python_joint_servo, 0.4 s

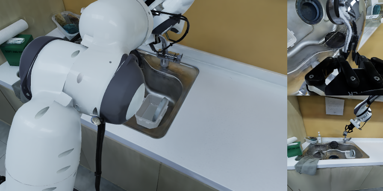R joints -13 26 17 -88 33 128 15, 755 124 516, 28 56 -78, 42 66 62, 29. Camera 4 -240 1051, 60 29 -74, 44 -90 0
arm.servo_j([-0.231, 0.451, 0.303, -1.528, 0.578, 2.237, 0.261])
arm.gripper.move(0.029)

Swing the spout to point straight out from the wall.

arm.servo_j([-0.282, 0.545, 0.299, -1.347, 0.529, 2.007, 0.141])
arm.gripper.move(0.000)
